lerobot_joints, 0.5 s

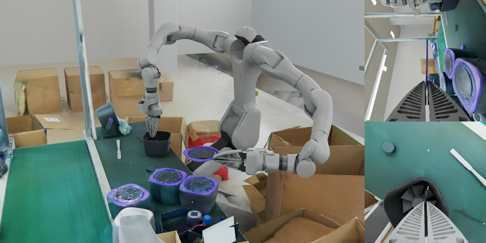R joints 25 -24 -129 -86 142 -57 -26, 476 -104 107, 0 1 -100, 57 -82 -1, 3. L joints 130 55 -36 -66 72 -62 59, 373 492 220, 87 -49 0, 0 0 -100, 4. Camera 944 1695 858, -31 -89 -34, -94 33 0
{"right_j1.pos": 24.6, "right_j2.pos": -24.4, "right_j3.pos": -129.3, "right_j4.pos": -86.4, "right_j5.pos": 142.5, "right_j6.pos": -57.4, "right_j7.pos": -26.2, "right_grip.pos": 2, "left_j1.pos": 130.1, "left_j2.pos": 54.7, "left_j3.pos": -35.8, "left_j4.pos": -65.5, "left_j5.pos": 72.2, "left_j6.pos": -62.1, "left_j7.pos": 58.8, "left_grip.pos": 4}

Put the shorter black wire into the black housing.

{"right_j1.pos": 21.4, "right_j2.pos": -23.6, "right_j3.pos": -129.9, "right_j4.pos": -85.4, "right_j5.pos": 140.2, "right_j6.pos": -55.4, "right_j7.pos": -25.7, "right_grip.pos": 11, "left_j1.pos": 130.1, "left_j2.pos": 54.7, "left_j3.pos": -35.8, "left_j4.pos": -65.5, "left_j5.pos": 72.2, "left_j6.pos": -62.1, "left_j7.pos": 58.8, "left_grip.pos": 0}
